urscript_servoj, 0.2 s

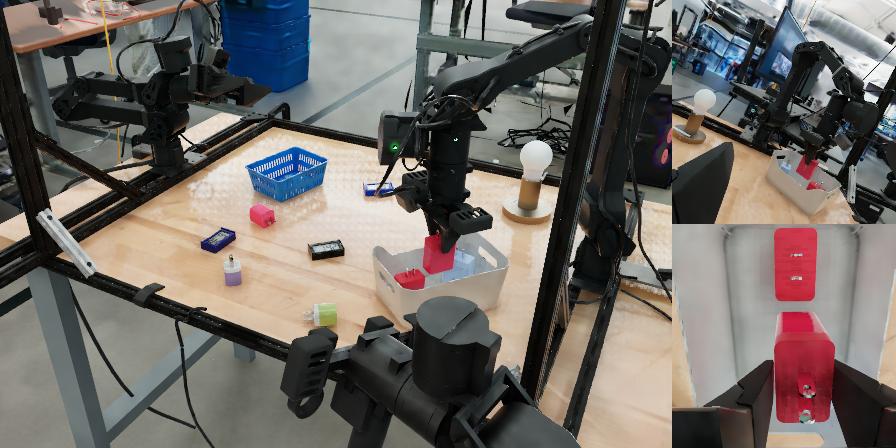R joints 33 90 63 -62 -1 -19, -141 -232 109, -2 0 -100, 62 79 -1, 27. L joints 8 0 0 11 5 -28, 12 222 244, 3 -98 19, -89 6 45, 80. Camera -984 -504 647, 76 41 -50, 48 -88 0
servoj([0.5790, 1.5705, 1.1042, -1.0774, -0.0261, -0.3374]) # right
rq_move(168) # right
servoj([0.1356, -0.0035, -0.0001, 0.1899, 0.0801, -0.4827]) # left
rq_move(0) # left

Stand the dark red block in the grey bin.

servoj([0.5823, 1.5863, 1.0624, -1.0226, -0.0212, -0.3346]) # right
rq_move(214) # right
